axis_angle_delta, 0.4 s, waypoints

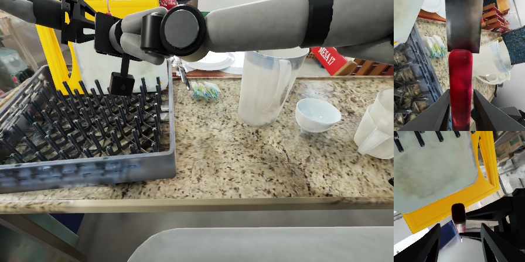R 521 243 273, 75 55 -37, -40 82 40, 44. L 575 275 286, 40 -82 -41, -30 -54 79, 25. Base. Camera 63 60 447, 71 -1 -71, -1 -100 1

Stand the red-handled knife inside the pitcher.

right position: 1.9 1.5 -1.3; rotation: -0.55 0.70 0.46 0.2; gripper: 4.5
left position: 0.0 0.0 0.0; rotation: -0.10 0.87 -0.49 0.1; gripper: 2.0
base: 0.0 0.0 0.0
